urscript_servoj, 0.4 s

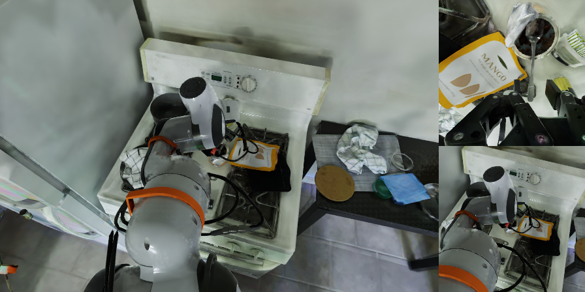R joints 40 17 -32 -103 -7 133 47, 691 80 161, 30 -19 -93, 56 83 1, 35. Camera 179 -9 891, 53 11 -84, 21 -98 0
servoj([0.6922, 0.2941, -0.5609, -1.7940, -0.1279, 2.3128, 0.8226])
rq_move(149)

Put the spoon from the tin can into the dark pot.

servoj([0.6875, 0.3335, -0.5561, -1.7497, -0.1189, 2.3224, 0.7945])
rq_move(148)
